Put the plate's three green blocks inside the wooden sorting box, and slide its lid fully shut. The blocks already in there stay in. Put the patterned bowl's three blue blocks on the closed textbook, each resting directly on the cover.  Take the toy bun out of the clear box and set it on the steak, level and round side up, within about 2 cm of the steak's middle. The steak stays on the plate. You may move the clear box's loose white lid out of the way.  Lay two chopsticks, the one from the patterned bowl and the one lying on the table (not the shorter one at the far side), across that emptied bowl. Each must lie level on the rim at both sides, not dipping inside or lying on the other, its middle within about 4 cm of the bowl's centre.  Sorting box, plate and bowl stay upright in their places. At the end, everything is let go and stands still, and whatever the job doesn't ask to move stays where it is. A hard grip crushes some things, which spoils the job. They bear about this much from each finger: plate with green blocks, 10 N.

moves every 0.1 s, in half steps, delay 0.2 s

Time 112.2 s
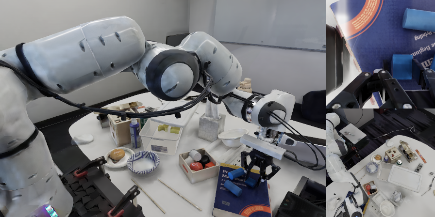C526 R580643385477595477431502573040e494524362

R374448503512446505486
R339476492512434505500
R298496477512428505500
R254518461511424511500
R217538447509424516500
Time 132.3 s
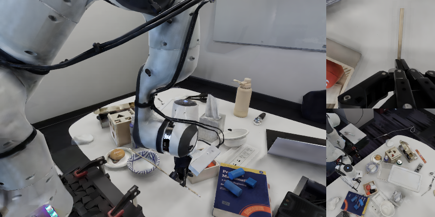C526 R510645389501600503431503427003e480482355

R347472602492502502497
R357488600494504500497
R369496593496504498497
R407520565498506498497
R440546541
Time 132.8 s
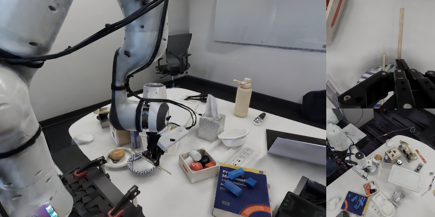C526 R483642411499600501432500427003e468478370

R475550511
R496546496
R506532492
R508518494
R506506498
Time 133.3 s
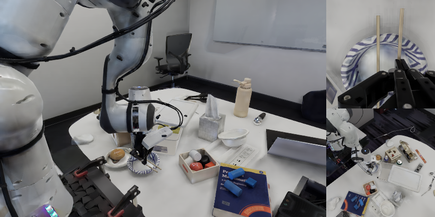C526 R474650416500600500431500428003e462482383

R504500500
R502494502
R502494500
R502494500500502498521
R502494500500502498521
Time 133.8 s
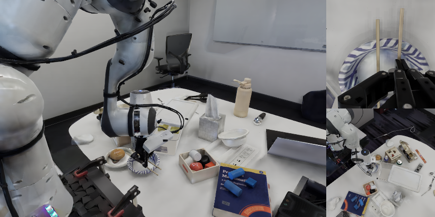C526 R475651416500600500431500428003e463485384

R500494500500502500518
R498494498498500500509
R500494496
R498494496
R498494496
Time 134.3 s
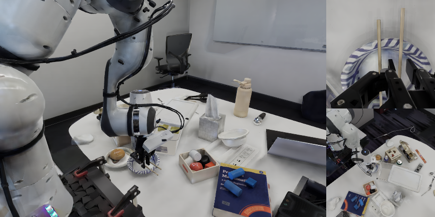C526 R475651416500600500429500429024e462485385

R498494496
R498494496
R498494496
R498494496
R500494496
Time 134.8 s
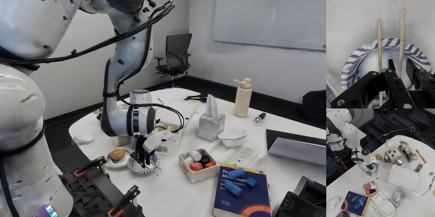C526 R475651416500600500430500429024e462484385

R500496496
R502498498
hold
hold
hold
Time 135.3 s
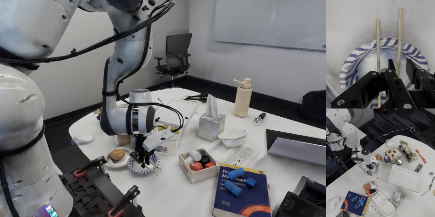C526 R475651416500600499430500428024e462483384

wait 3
R498482498
R498460496
R496426494502500500540
R495396490502500500540
R495364486500500500540
